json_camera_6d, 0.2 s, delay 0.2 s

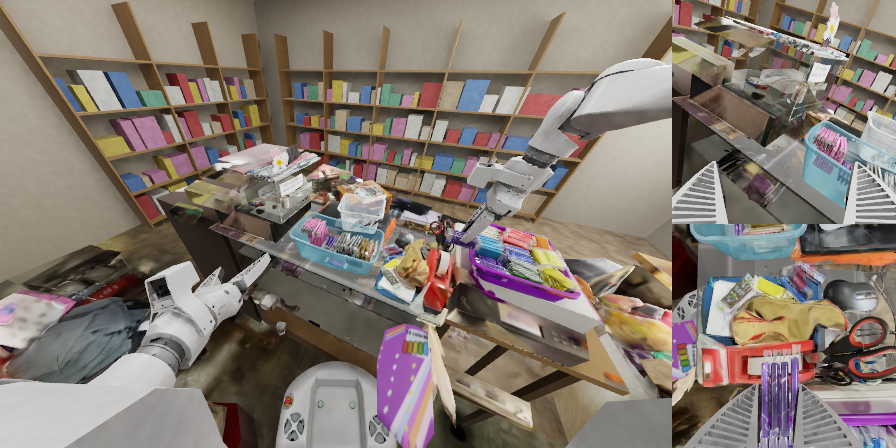R 400 33 595, -20 72 66, 48 -52 71, 33. L -237 105 496, 0 -30 95, 95 -29 -9, 119. Base. Camera 593, 2 -80 -60
{"right": {"position": [0.400, 0.033, 0.595], "rotation": [-0.857, -0.456, 0.242, 0.477, -0.520, 0.709], "gripper": 0.033}, "left": {"position": [-0.237, 0.105, 0.496], "rotation": [-0.303, -0.909, -0.288, 0.953, -0.288, -0.094], "gripper": 0.119}, "base": [0.000, 0.000, 0.000]}

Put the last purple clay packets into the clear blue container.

{"right": {"position": [0.345, 0.025, 0.608], "rotation": [-0.858, -0.457, 0.236, 0.473, -0.520, 0.712], "gripper": 0.029}, "left": {"position": [-0.237, 0.105, 0.496], "rotation": [-0.303, -0.909, -0.287, 0.953, -0.288, -0.094], "gripper": 0.119}, "base": [0.000, 0.000, 0.000]}
